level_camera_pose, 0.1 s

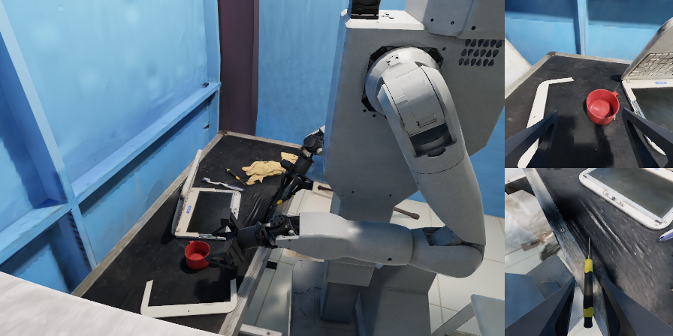R 125 784 984, -52 72 -46, -65 1 76, 36. L -112 714 653, -91 40 11, 12 0 99, 89. Camera 824, 0 56 83, 100 0 0
R531696496448572454435501576036 L472678413409540511512500599089

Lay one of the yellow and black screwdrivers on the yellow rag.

R530697495447571454435501576037
